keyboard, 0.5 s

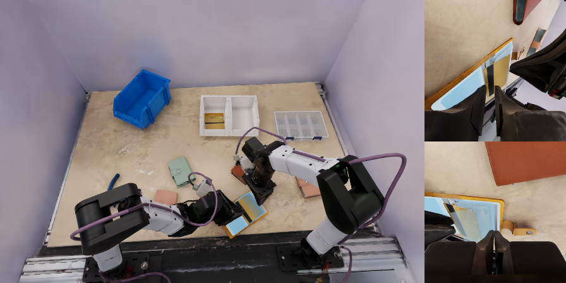R 158 839 285, -13 99 -11, 83 17 53, 0. L 84 842 248, 66 61 44, 51 -79 35, 13. Camera 864, -1 84 54, 100 1 0

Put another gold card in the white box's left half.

L> d4 f3 w1
